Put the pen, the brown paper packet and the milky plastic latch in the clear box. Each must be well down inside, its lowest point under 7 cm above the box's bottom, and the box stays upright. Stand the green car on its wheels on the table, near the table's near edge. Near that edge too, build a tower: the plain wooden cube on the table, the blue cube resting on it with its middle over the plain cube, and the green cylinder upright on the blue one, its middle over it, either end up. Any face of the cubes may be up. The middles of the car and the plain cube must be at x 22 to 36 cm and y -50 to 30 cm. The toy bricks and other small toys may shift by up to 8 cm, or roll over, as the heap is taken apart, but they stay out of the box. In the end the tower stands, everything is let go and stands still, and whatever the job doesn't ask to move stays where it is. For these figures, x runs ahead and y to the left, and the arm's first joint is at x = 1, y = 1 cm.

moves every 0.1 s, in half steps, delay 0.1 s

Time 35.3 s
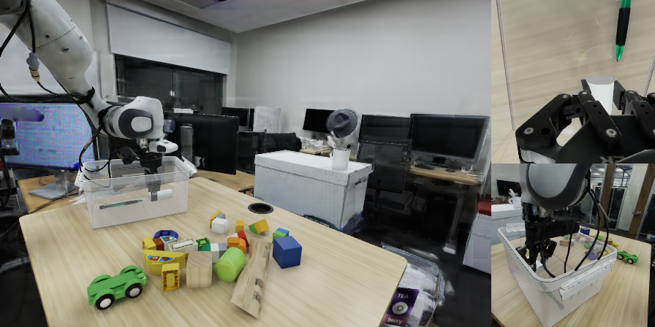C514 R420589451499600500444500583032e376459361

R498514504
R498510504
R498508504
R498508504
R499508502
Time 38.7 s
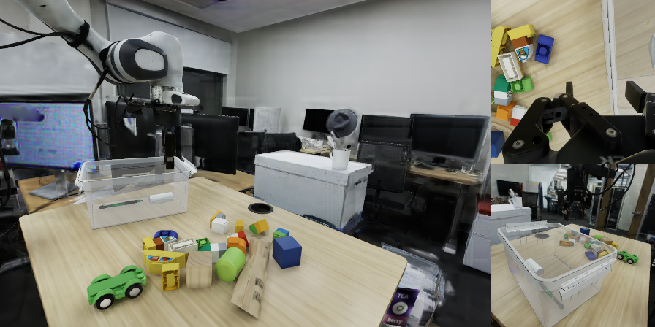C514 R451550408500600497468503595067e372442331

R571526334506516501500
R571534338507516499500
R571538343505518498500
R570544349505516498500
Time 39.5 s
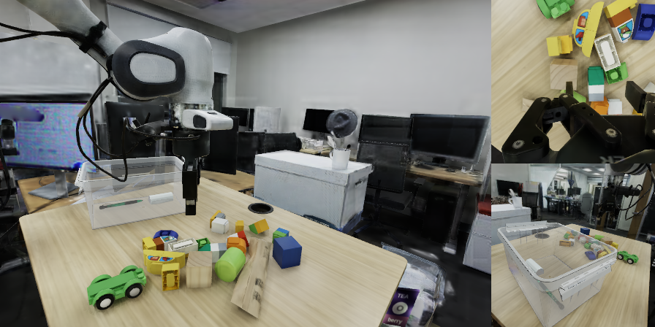C514 R475560365500600497487503599067e376442324

R536540440506506501500
R522528469506504501500
R511516488507500499500
R504506502507498499500
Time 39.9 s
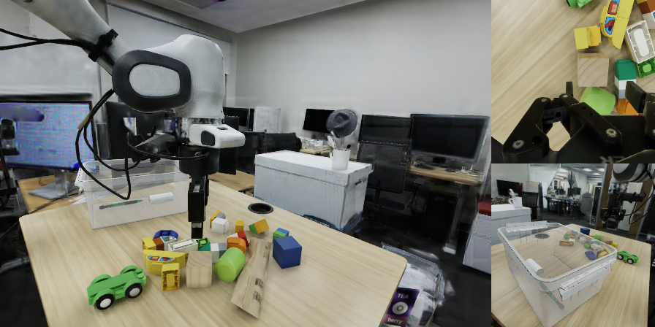C514 R479565357499600497491503600067e379443324

R503502506507498499500
R502500505507498499500
R502500505507498499500
hold
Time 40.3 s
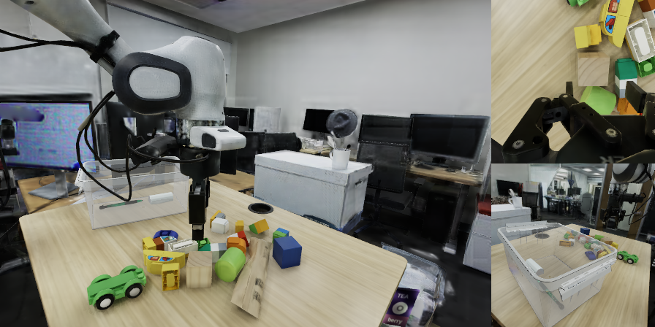C514 R479565358500600499491501600067e380443325

hold
hold
R496504503
R495504502
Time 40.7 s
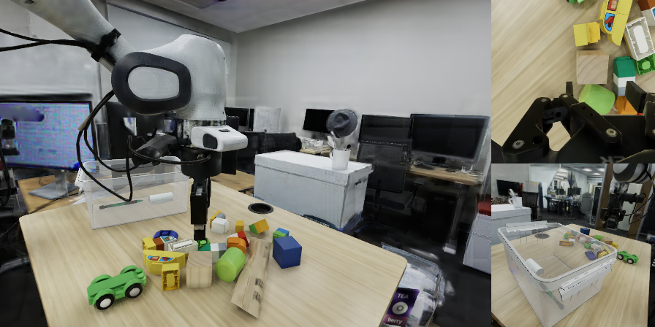C514 R480564358500600500491500600067e380443325

R495504502
R496502500
hold
hold
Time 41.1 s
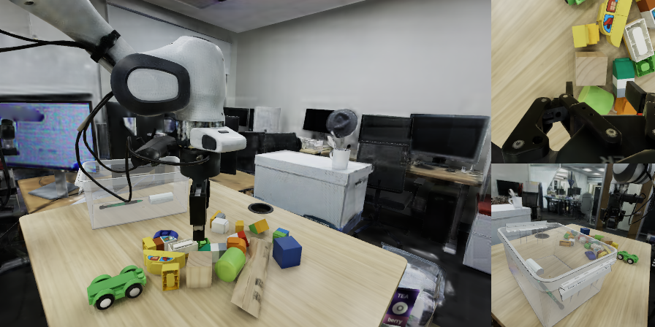C514 R479565358500600500490500600067e380443325

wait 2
R500520500500500500507
R501544498500500500507
R501564498500502500505
R501576498
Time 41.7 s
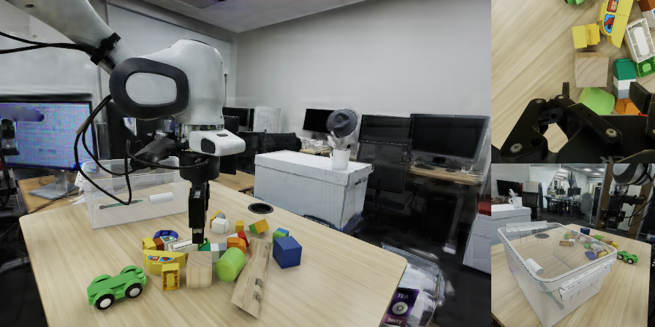C514 R479568358500600501491499600074e381443326

R503574499
R504568502
R504556505
R503548506
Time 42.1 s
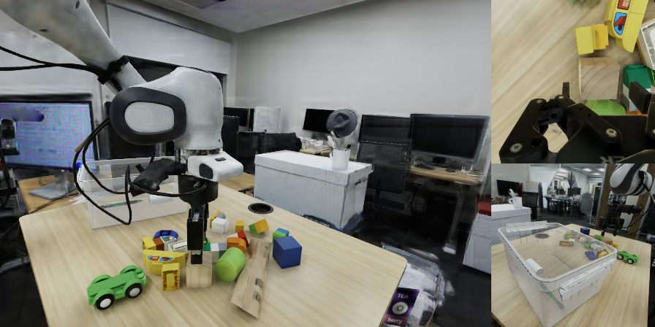C514 R479579357500600500492500600074e385446330

R502538508
R502532505
R502520505
R502512505
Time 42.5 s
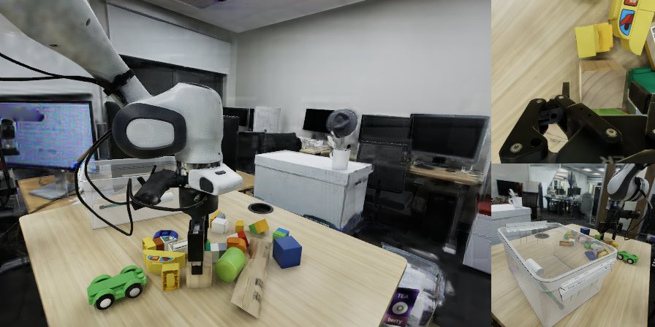C514 R479583357500600500492500600074e387447332

R502506505
R502504505
R502502505
R502502505
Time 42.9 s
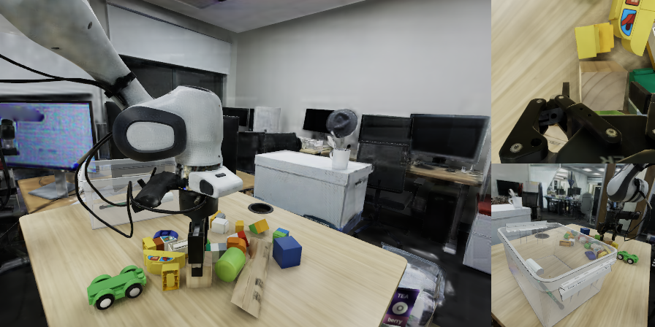C514 R479584357500600500492500600074e387448333

hold
hold
hold
hold
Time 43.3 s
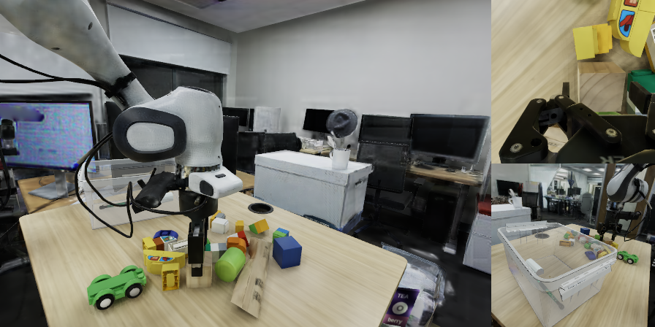C514 R479584358500600500491500600074e388448333

hold
hold
R502500501500500500460
R502500501499500502460
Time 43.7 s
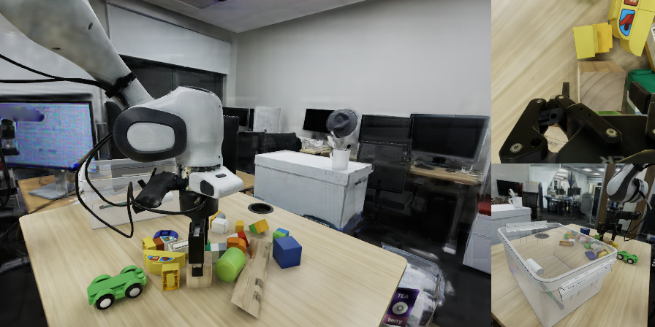C514 R479584358500600500491500600066e388448333

R500500500499500502460
R500500500499500502460
R498498499499500502460
R496498498499500502460
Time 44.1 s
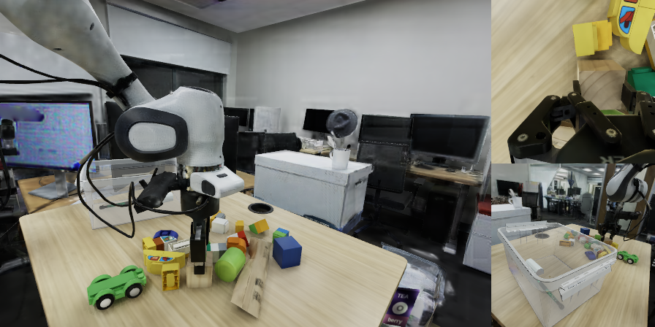C514 R480584358500600500491500600052e388448333

R496472498499500502460
R496446498
R487404482500484500490
R476368461498468499490
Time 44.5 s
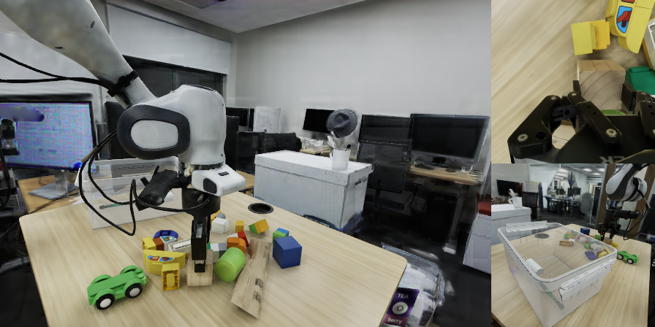C514 R480581358499600500489500599052e386447331

R448378416500454500490
R422404377503448499490
R399444348503450499490
R380474336503452499490
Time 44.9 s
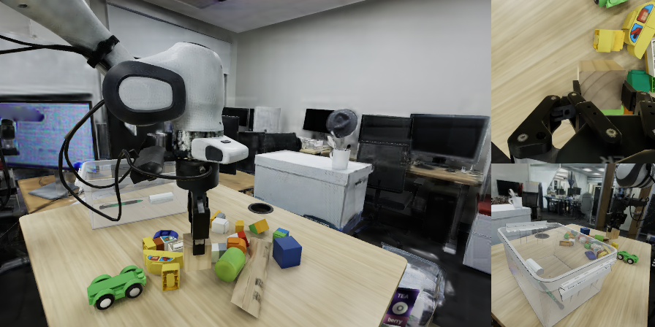C514 R477567345500600498467501594052e377442320

R379500351503464499490
R384516370505476498490
R412544415506486497490
R438568450506492494490
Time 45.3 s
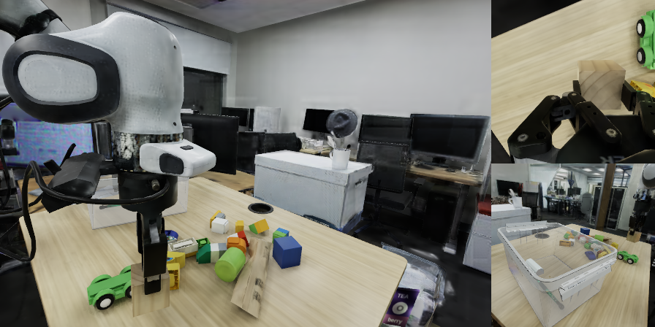C514 R463569322497600498455500589052e368439309

R462576481504494493490
R479574497501496494490
R489566503
R495558504
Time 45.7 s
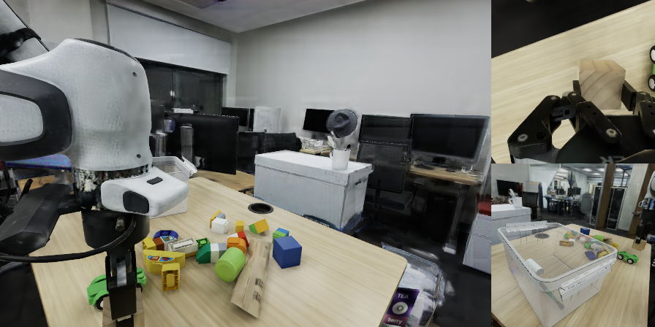C514 R458579319499600499453500588052e369439309

R498540504
R499524502
R499512502
R498504504
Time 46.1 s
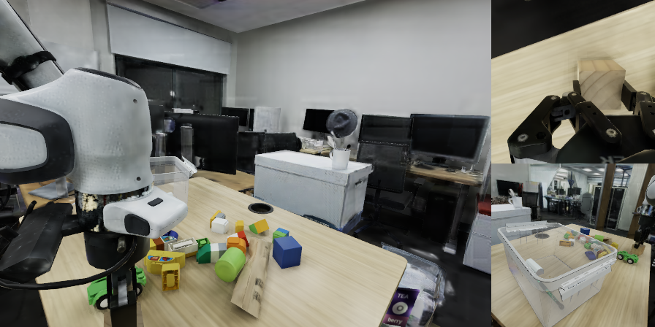C514 R459584319499600498453501588052e373440312

R497500505
R495500504
R494498503
R495498504
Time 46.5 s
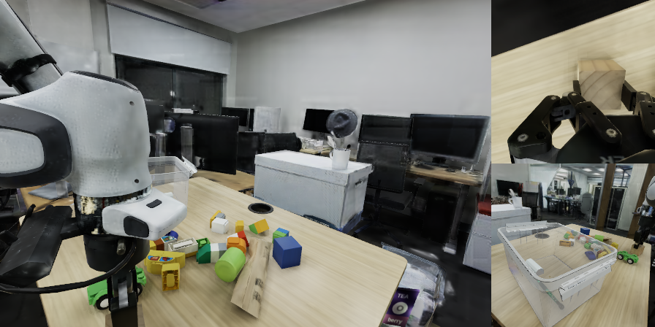C514 R459584319500600499453501588052e373440312

R496496503
R496496503
R496496503
R497496501
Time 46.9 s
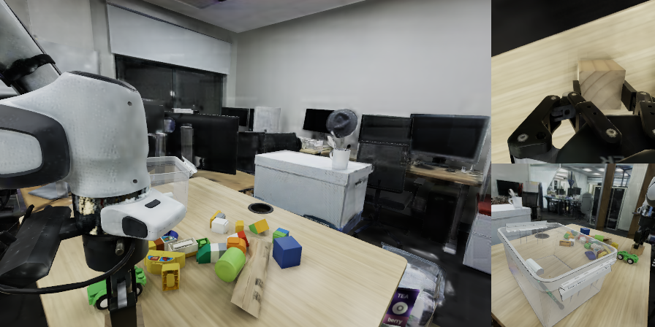C514 R458584320500600499453501588052e373440312

hold
hold
hold
hold
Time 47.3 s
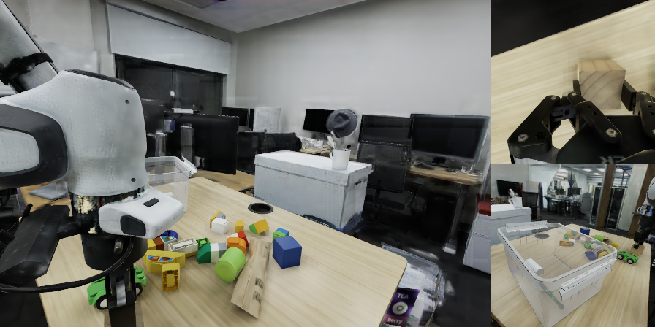C514 R458583320500600500453500588052e372439311

hold
hold
R499500497499500502522
R499500497499500502522
R499470497499500502522
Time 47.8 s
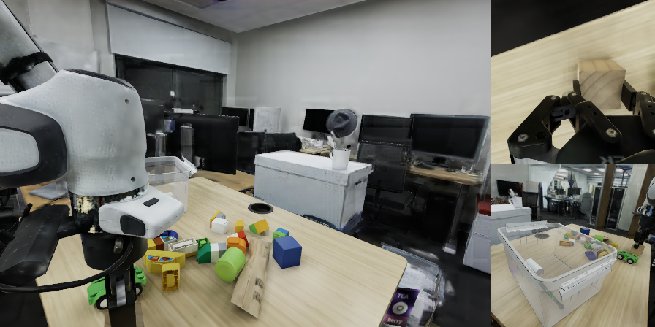C514 R458583320500600500453500588058e371439310

R499440497499500502515
R518394512500500500507
R538358526500504500500
R580376558500508500500
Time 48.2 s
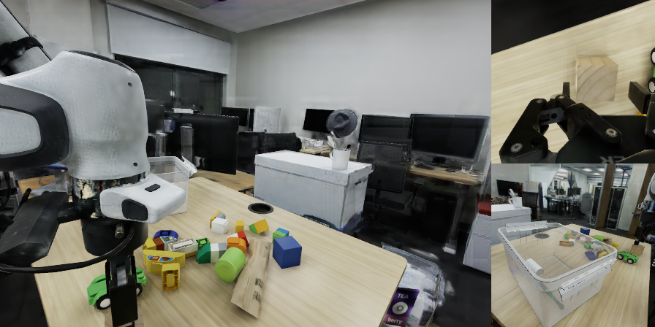C514 R459574321500600501452499587074e368439308

R612408582498512499500
R639456604495514502500
R654494619491514504500
R666520626489514508500
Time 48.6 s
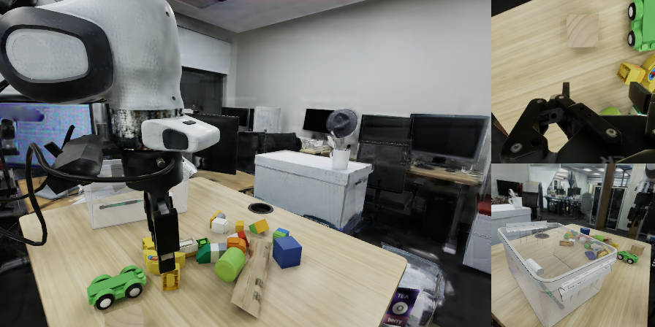C514 R477558336503600506456496590074e371440312

R672534627486514508500
R677536627486514508500
R678536628489514508500
R676534629490514506500
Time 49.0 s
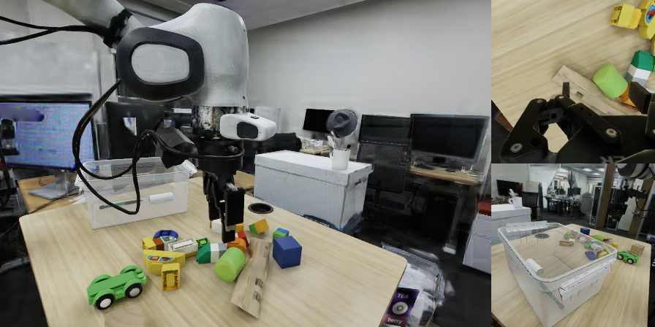C514 R499558353503600503461498592074e388448329

R672534627492514507500
R656536615492514507500
R643540606494512506500
R616544587494510506500
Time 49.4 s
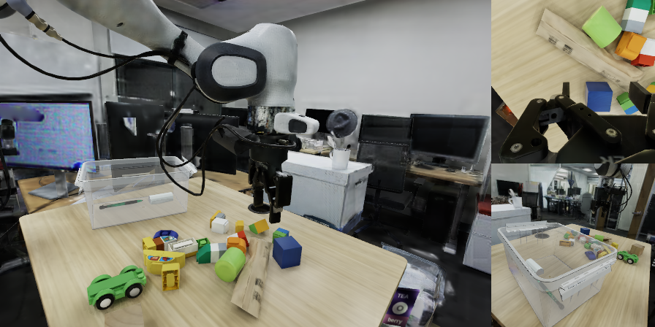C514 R519557368502600501465500594074e403461340

R596546574497510505500
R565544552497508505500
R539540537499506506500
R520536527499506506500
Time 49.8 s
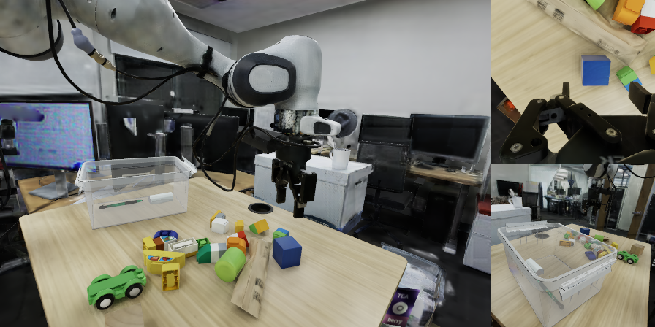C514 R528559373503600500467501594074e411470344

R508534523501504507500
R504532523501504507500
R500532521501504507500
R501530519
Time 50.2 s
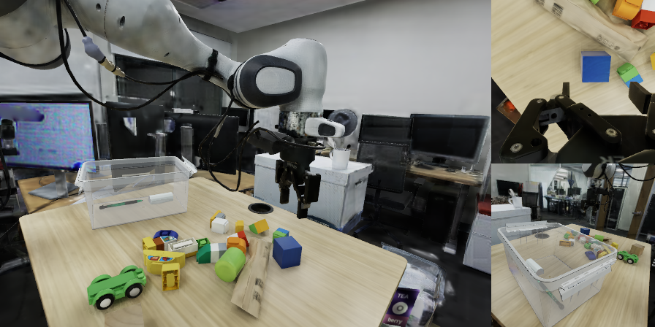C514 R529560374501600500468500595074e413473344

R504524514
R503512506
hold
R499492497
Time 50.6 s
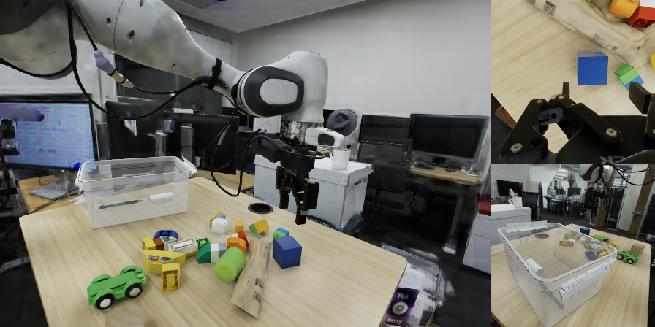C514 R529564376499600500469500595074e415476345

R496490498
R496494500
R494496499
R494498499
